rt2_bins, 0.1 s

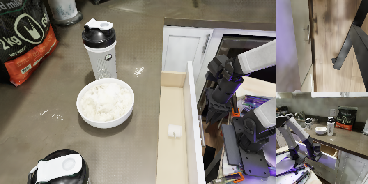R 100 -98 -118, 15 2 -99, -99 1 -15, 16. Camera 317 325 493, 8 -66 -75, -99 -13 0

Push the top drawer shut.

0 138 126 129 127 121 127 200
